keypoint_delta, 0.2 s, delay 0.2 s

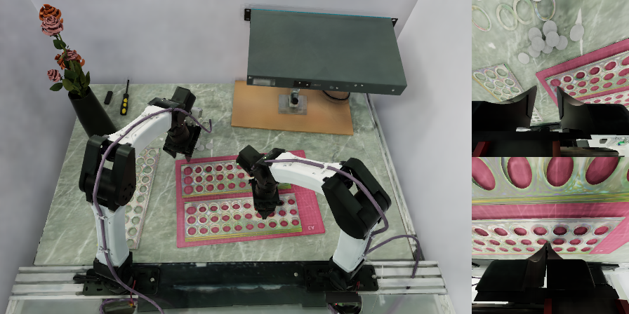R 101 930 362, 0 100 0, 100 0 9, 0. L -161 890 546, 7 97 22, 96 0 -29, 44. Camera 949, 1 85 52, 100 -1 0

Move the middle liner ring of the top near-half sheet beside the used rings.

R503504497504499496504499496 L513496439493506472485504476
